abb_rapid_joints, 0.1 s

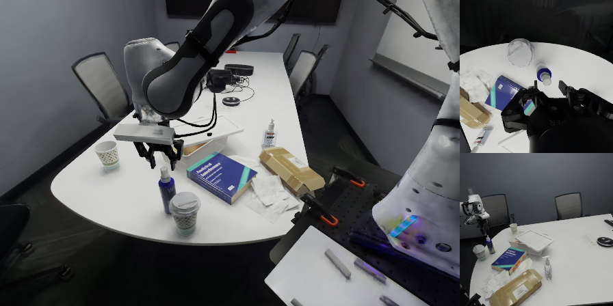R joints 18 41 12 -100 -14 140 86, 581 324 196, 0 0 -100, 77 64 0, 58. Camera 90 546 607, 56 -59 -57, -71 -71 4
MoveAbsJ [17.7,41.3,12.1,-100.0,-13.6,139.8,86.3], vmax, fine, tool0;
g_MoveTo 57.9;

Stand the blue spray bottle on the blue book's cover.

MoveAbsJ [18.7,44.7,11.2,-99.4,-14.4,142.1,87.2], vmax, fine, tool0;
g_MoveTo 58.6;
